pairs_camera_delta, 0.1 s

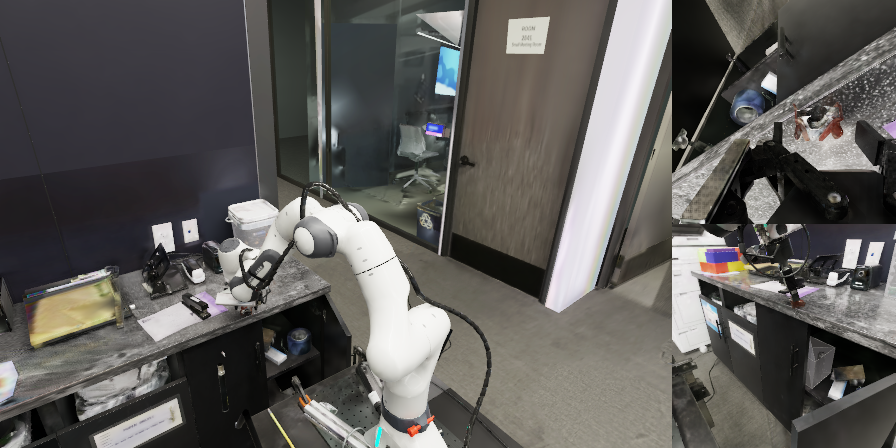R -338 314 1502, 1 73 68, -100 -2 3, 66. Camera 923, 0 -92 -40

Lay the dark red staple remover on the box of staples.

rotation rx=+0.0 ry=-0.1 rz=+0.0 grip=-4
